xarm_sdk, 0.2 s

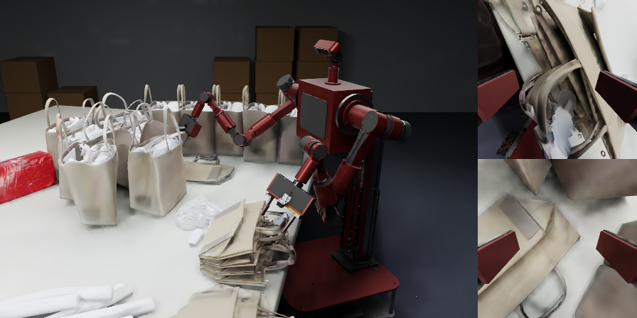R 549 -652 168, 48 -6 -88, 18 -97 17, 92. L 465 418 189, 56 -2 -83, 49 -80 34, 92. Camera 1041 1609 900, -33 -88 -34, -94 35 0
right.set_servo_cartesian([549.1, -651.7, 168.0, 169.3, -26.8, 15.4])
right.set_gripper_position(847)
left.set_servo_cartesian([465.3, 417.9, 189.2, 157.6, -26.1, 41.4])
left.set_gripper_position(849)

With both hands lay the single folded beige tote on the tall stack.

right.set_servo_cartesian([567.2, -681.2, 144.2, 168.4, -23.3, 22.7])
left.set_servo_cartesian([466.4, 418.6, 191.2, 157.6, -26.2, 41.4])
left.set_gripper_position(840)
